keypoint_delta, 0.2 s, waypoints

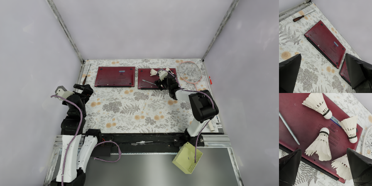R 176 884 628, -28 44 85, 78 -41 47, 87. L -337 668 406, -37 22 90, 66 -61 43, 87. Camera 982, -2 86 50, 100 2 0

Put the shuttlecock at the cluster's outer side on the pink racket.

R500520500504502502506503499 L500500500
